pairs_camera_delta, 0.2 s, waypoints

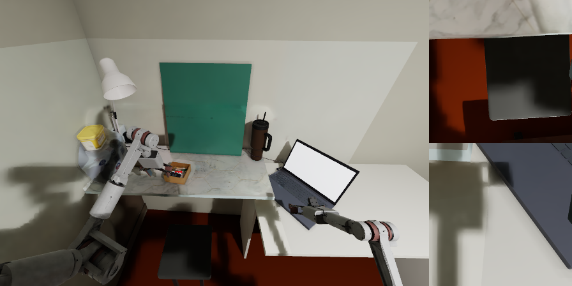R 375 279 773, -4 15 99, 100 0 4, 78. L -259 153 826, 2 58 81, 100 5 -5, 78. Base. Camera 774, 0 -82 -57

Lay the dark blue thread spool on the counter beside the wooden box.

R: position x=+0 y=+0 z=+0 rotation rx=+0.0 ry=+0.0 rz=+0.0 | L: position x=+0 y=+0 z=+0 rotation rx=+0.0 ry=-0.1 rz=+0.0 | base forward=+9 left=-5 turn_left=+0.0
